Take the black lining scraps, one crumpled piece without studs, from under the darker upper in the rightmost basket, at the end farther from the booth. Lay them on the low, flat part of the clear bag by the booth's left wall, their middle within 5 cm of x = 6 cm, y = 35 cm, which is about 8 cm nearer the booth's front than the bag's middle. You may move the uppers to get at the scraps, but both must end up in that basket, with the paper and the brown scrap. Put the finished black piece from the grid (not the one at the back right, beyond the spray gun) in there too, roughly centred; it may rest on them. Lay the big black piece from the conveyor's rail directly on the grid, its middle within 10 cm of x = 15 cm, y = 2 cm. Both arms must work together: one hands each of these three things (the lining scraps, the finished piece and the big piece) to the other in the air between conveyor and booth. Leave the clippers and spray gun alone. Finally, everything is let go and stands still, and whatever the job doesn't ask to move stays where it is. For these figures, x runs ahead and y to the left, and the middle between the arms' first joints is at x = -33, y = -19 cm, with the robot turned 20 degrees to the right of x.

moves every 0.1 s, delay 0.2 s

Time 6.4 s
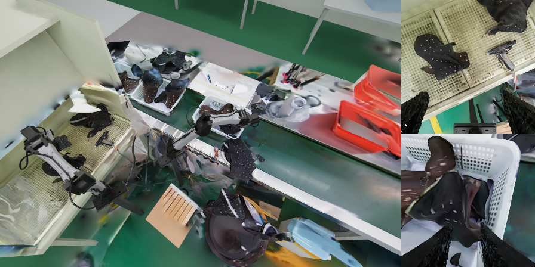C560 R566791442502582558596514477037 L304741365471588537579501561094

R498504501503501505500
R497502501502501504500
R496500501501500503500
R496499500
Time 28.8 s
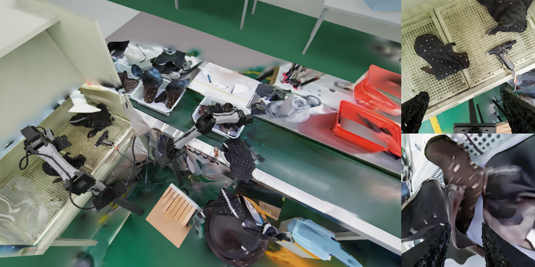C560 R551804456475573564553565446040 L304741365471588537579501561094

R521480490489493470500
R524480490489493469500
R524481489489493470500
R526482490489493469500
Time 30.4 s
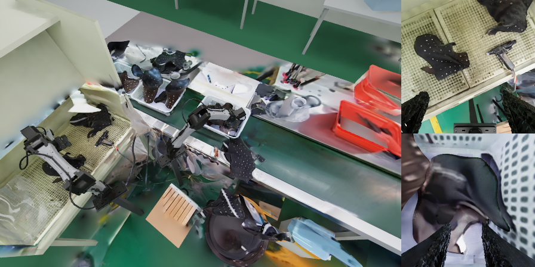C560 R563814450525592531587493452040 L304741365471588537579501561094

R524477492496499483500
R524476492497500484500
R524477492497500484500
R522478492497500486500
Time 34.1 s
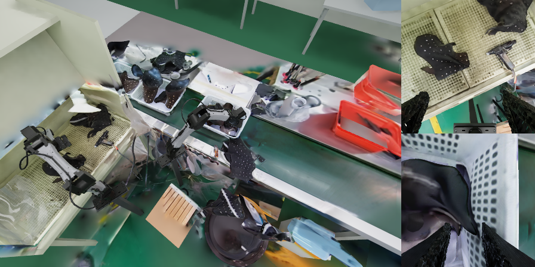C560 R572812448541587527586473456040 L304741365471588537579501561094

R505516504499500497500
R501521503500500501500
R497525502501500506500
R497524502502500507500
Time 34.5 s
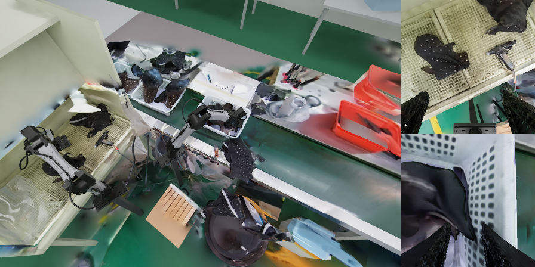C560 R573812449543586528585472456040 L304741365471588537579501561094

R495521505504500510500
R494517505506500513500
R494514504505501511500
R494515501504501509500
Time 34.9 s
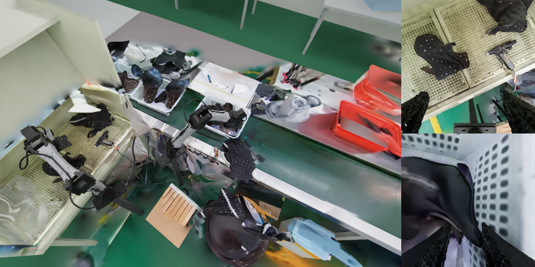C560 R573815450538587531587477457040 L304741365471588537579501561094

R494516499502502507500
R495516500501502506500
R496515500501502505500
R496515500501502504500
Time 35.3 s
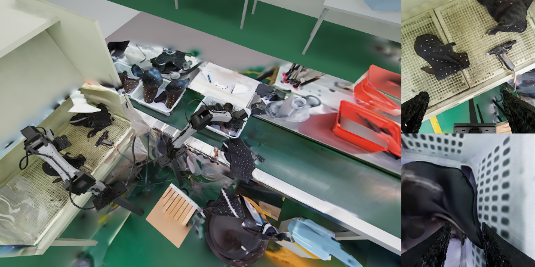C560 R572815450535588533588482456040 L304741365471588537579501561094

R496515500500501504500
R496513500500501503500
R496512500
R496510499
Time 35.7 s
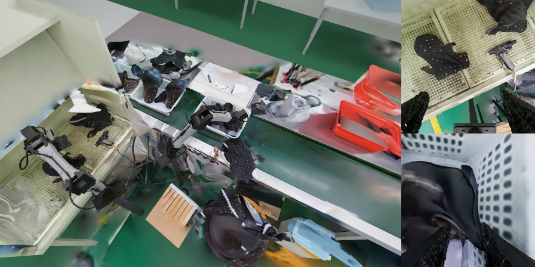C560 R573816451534588533588483455040 L304741365471588537579501561094

R496510499
R496510499
R496509499
R496508499
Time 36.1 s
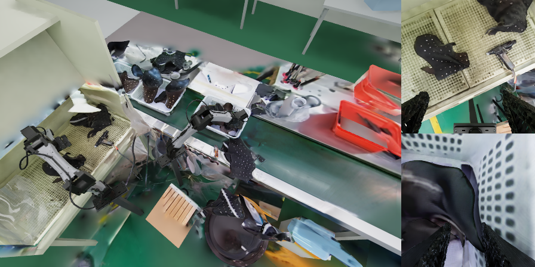C560 R573817451534588533587484454040 L304741365471588537579501561094

R496507499
R495506499
R495505499
R496505499
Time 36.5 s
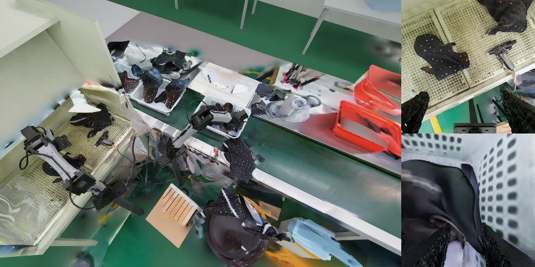C560 R573818451534588533587484454040 L304741365471588537579501561094

R496504499
R496502499
R499495501
R501492501
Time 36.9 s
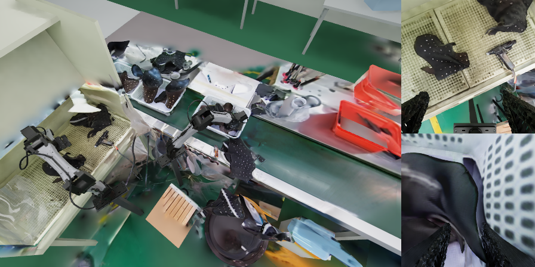C560 R571821450532589532588486454041 L304741365471588537579501561094

R501492501
R501492501
R501492501
R501492501
R502492501
R502492501
R502492501
R500492501501501504500
R499492501501502509500
R498492502502503515494
R497498503502505519494
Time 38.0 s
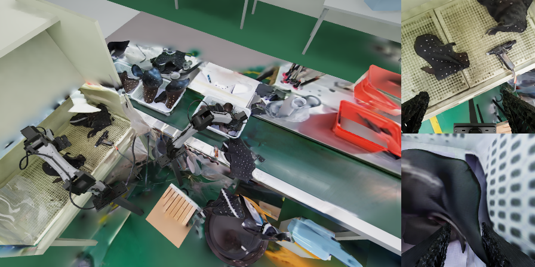C560 R570820450529590532588488454041 L304741365471588537579501561094

R491510498501506524487
R484519494500507528490
R484519493500506523486
R485516494500505516491
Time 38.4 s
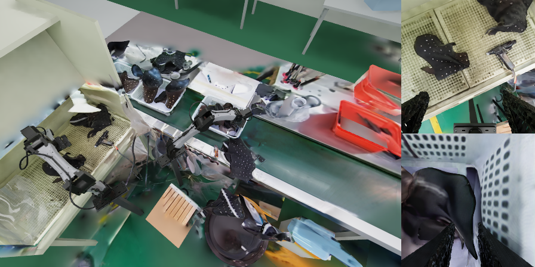C560 R572814452519592534588500453028 L304741365471588537579501561094

R484516496499504512495
R488516498499503509500
R490516498499503508500
R491516498499502508500
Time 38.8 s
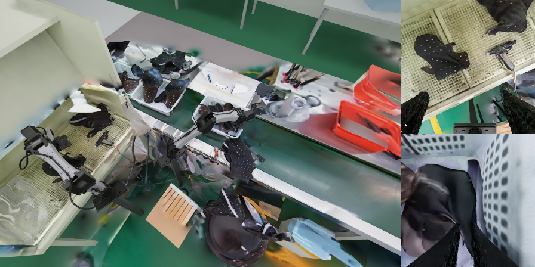C560 R572815450511593535586509450017 L304741365471588537579501561094

R491515499499502507483
R492515499499501506483
R492514498498501505500
R497509497
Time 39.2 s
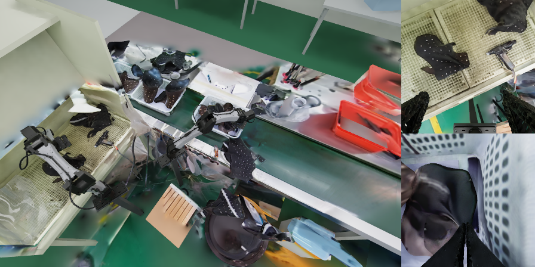C560 R571815450508593535585512449002 L304741365471588537579501561094

R501507497
R505503498498500497500
R508498499499500495500
R509497500499500495500
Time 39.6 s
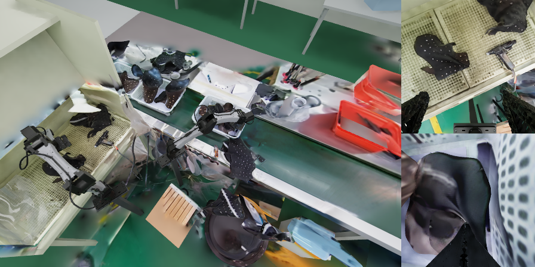C560 R567819450501594535583519448000 L304741365471588537579501561094

R508498500499500496500
R507498499500500496500
R507497500500500496500
R507497500500500497500
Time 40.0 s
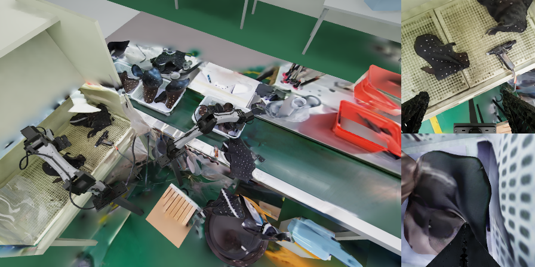C560 R567819450501594534584518448000 L304741365471588537579501561094

R506497500501500497500
R506497500501500497500
R506497501501499497500
R505497502501499497500
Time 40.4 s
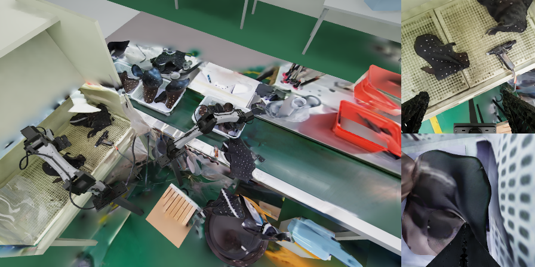C560 R567819450502594533584517448000 L304741365471588537579501561094

R504487502500500495500
R502478501500500493500
R502474499499501491500
R503468497498502489500
R506466498498502487500
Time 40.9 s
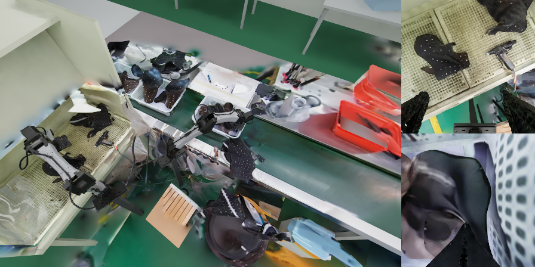C560 R567820449505595532584514448000 L304741365471588537579501561094

R509463500499502485500
R511462503501502483500
R511462506502502483500
R512462508503502482500
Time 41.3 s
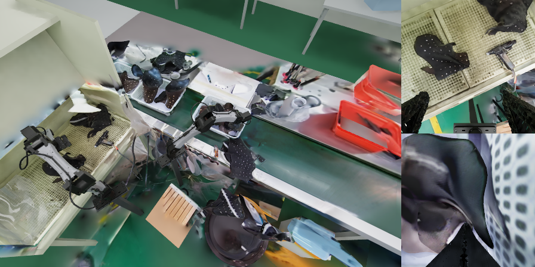C560 R566820445512596524584503445000 L304741365471588537579501561094

R513463509503501482500
R513464508503501482500
R513464509503501482500
R513464509503501482500
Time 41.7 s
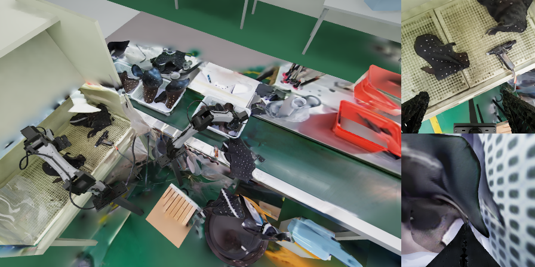C560 R566820443523595521583492444000 L304741365471588537579501561094

R513464509503501482500
R513464509503501482540
R513464509504502482540
R513463511505501485527
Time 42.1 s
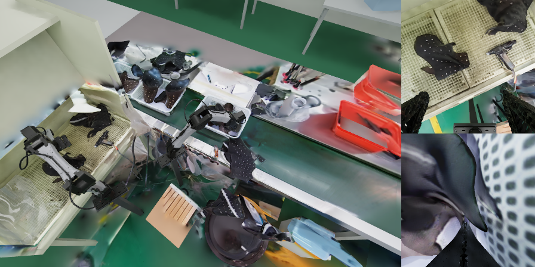C560 R567820442532593518581483444007 L304741365471588537579501561094

R513463513505500487500
R513462514506500490500
R510464513506499492500
R507465512506499493500
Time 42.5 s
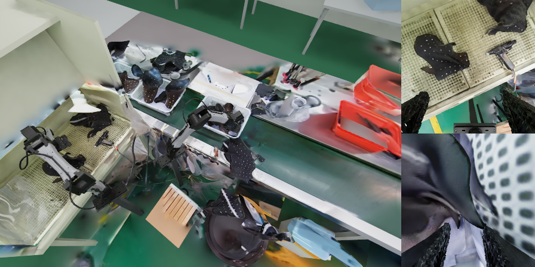C560 R568820441540590516578475443041 L304741365471588537579501561094

R507465513506499493500
R506468512506499494500
R504478510504499496500
R502491505
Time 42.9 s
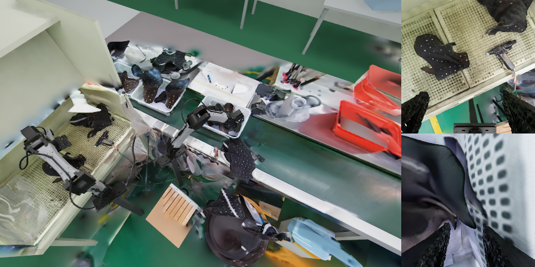C560 R569815442543589517577473443041 L304741365471588537579501561094

R500500502
R500502501
R500501501
R500501501
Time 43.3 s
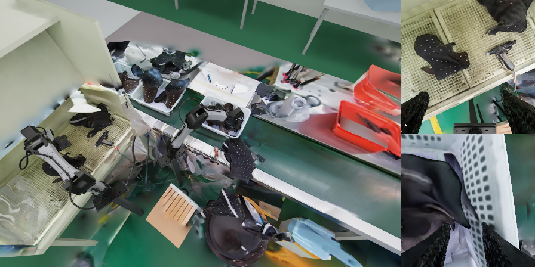C560 R570811444546587519577472442041 L304741365471588537579501561094

R501501501
hold
hold
R499504499
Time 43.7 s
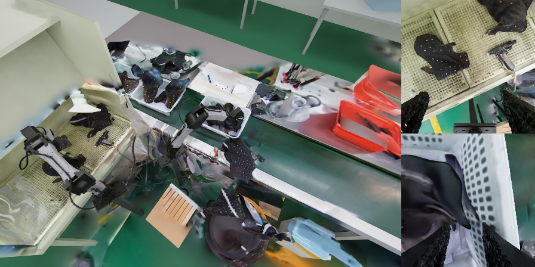C560 R570810444546586520577472442041 L304741365471588537579501561094

R498505499
R498505499
R498505499
R498505499
R498505499
R498504499
R498504499
R499504499
R500509503498498500500
R501513507497496499500
R501516507497496499500
R503515507498496498500
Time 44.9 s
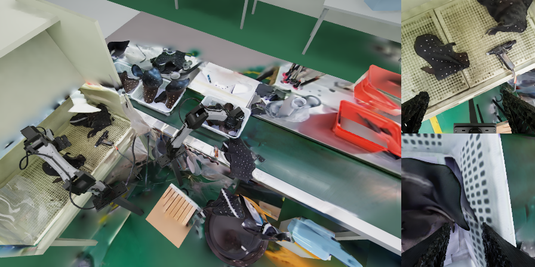C560 R570811445546587520577473443041 L304741365471588537579501561094

R505511505499497497500
R507509504499497496500
R506511504499497496500
R504512504499497496500
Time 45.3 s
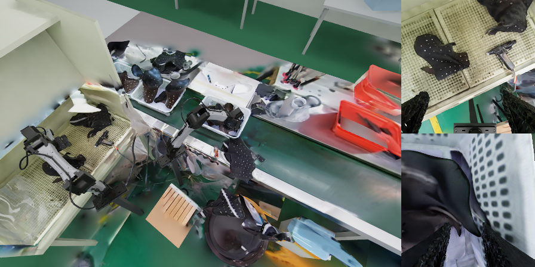C560 R569815446544588520578474444041 L304741365471588537579501561094

R503511503499498496500
R501512503501498500500
R499515502502498503500
R498515501502498504500
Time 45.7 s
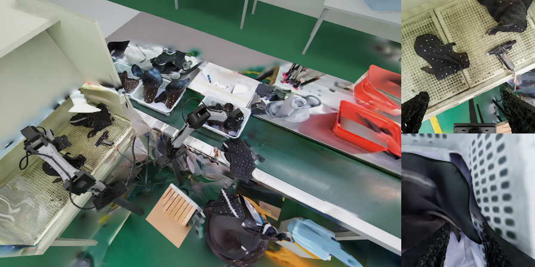C560 R570816447545587521578473444041 L304741365471588537579501561094

R497513501505498507500
R495511502508498511500
R495510501506499510500
R496508498504500508500
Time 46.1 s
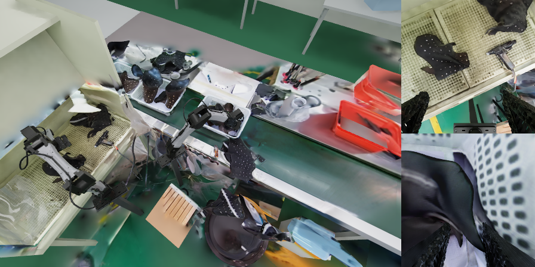C560 R570819449541588525581478445042 L304741365471588537579501561094

R496507496502501505500
R497507496501501504500
R497507496500501503500
R497507496500500503500
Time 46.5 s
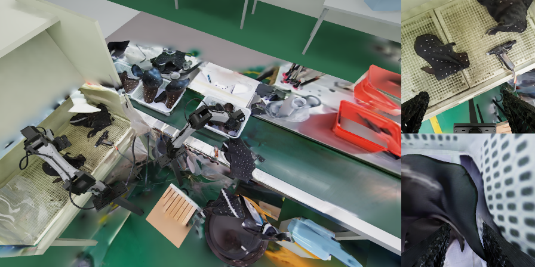C560 R569819450537588528581483444042 L304741365471588537579501561094

R497507496
R497506496
R499504497
hold
